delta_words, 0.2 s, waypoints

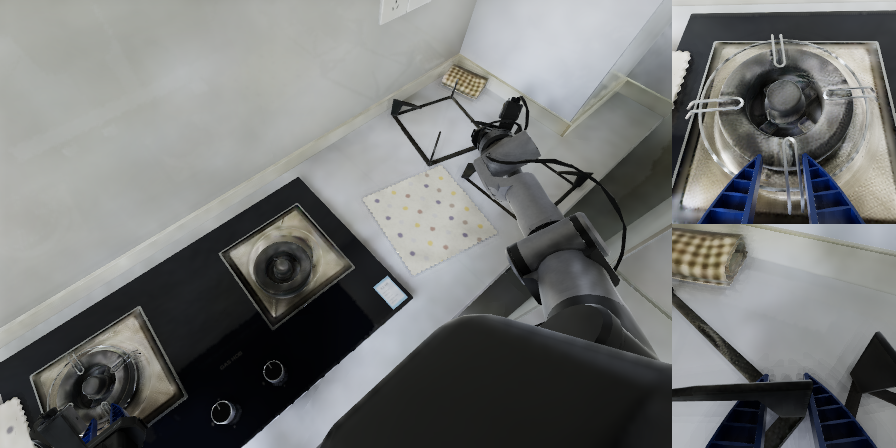R 447 746 724, 30 52 80, 93 3 -37, 27. L -401 700 13, -52 65 56, 74 1 68, 31. Camera 741, 0 87 50, 100 0 0

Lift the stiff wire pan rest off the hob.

R left 3 down 2 tipaway 0 close 27 L up 1 away 3 tipaway 1 cw 1 close 1
